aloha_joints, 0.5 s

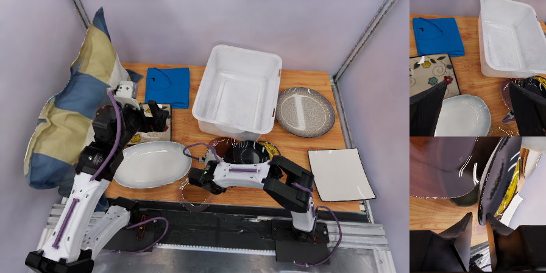R joints 71 114 71 -63 49 26, 200 -98 58, 66 -42 -62, 47 -41 78, 23. L joints -14 46 56 -25 4 -14, 281 217 318, 92 -30 -26, -23 -94 26, 87. Camera -142 33 959, 47 2 -88, 6 -100 1
[-0.236, 0.795, 0.972, -0.440, 0.078, -0.244, 1.00, 1.238, 1.990, 1.232, -1.100, 0.859, 0.463, 0.26]

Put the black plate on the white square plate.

[-0.236, 0.795, 0.972, -0.440, 0.078, -0.244, 1.00, 1.219, 1.990, 1.204, -1.048, 0.864, 0.436, 0.00]
